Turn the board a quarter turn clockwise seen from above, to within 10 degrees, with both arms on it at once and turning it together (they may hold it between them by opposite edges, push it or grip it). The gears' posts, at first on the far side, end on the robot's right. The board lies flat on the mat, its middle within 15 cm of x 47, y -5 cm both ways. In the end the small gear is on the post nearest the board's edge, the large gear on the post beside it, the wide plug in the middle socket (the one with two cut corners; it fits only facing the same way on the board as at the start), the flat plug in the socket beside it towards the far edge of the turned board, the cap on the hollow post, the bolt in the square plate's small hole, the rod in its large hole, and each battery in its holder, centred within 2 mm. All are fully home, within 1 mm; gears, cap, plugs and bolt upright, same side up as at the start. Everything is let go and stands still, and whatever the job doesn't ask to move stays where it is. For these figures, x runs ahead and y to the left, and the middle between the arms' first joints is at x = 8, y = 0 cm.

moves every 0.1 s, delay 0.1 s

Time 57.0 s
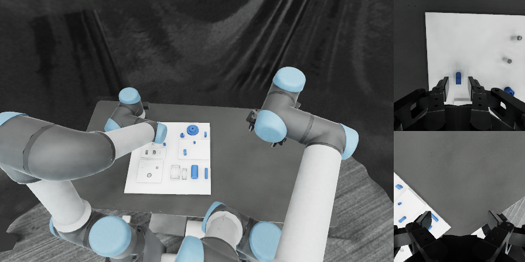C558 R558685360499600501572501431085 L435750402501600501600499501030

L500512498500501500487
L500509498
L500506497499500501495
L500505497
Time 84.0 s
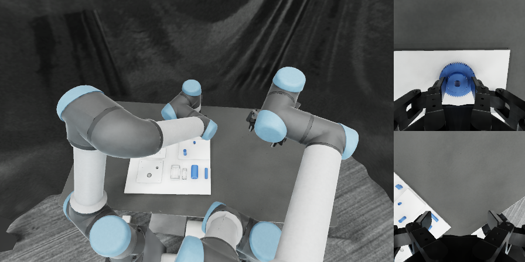C558 R558685360499600501572501431085 L495753416500600500600500497039

hold
hold
hold
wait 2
L500499501500500500461
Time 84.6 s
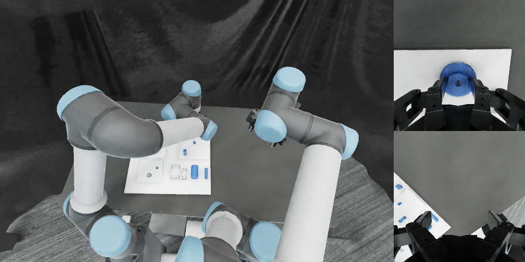C558 R558685360499600501572501431085 L495753415500600500600500497039

L500499501500500500461
L500498501500500500461
L500498501
L493488499501500500469
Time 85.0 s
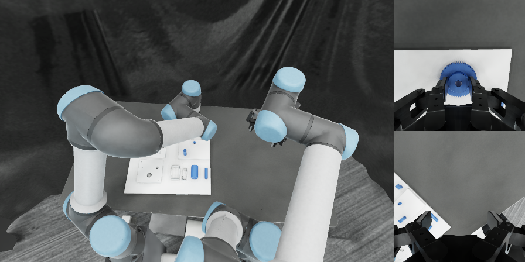C558 R558685360499600501572501431085 L495753415500600500600500497031

L486478498502500500469
L466474495505500499469
L448473493508500498490
L431479490511500497490
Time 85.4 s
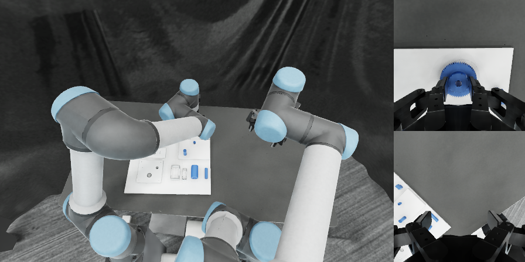C558 R558685360499600501572501431085 L490749415500600502600500498031

L420485488513500497490
L416492487514500497490
L414497487514500497490
L427501489512500497490
